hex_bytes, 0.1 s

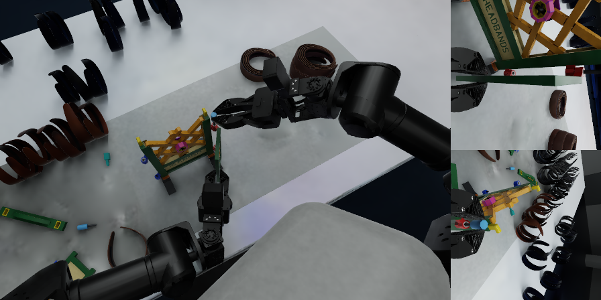R -23 601 339, -86 49 13, 15 1 99, 14. L -22 769 240, 4 51 86, 100 0 -5, 10. Camera 872, 0 93 38, 100 0 0

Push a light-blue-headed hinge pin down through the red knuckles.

7F4800808800800800FFF800800800800800800FFF
